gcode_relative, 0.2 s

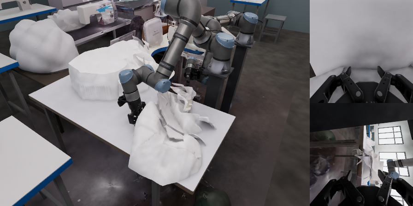R 182 396 -14, -35 92 -19, -6 18 98, 88. L 213 905 -17, -26 -2 -96, 8 -100 0, 88. Camera -351 1600 810, 44 -66 -61, -83 -56 1

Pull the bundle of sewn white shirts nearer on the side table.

T1 G91 G1 X-0.6 Y-0.4 Z-1.9
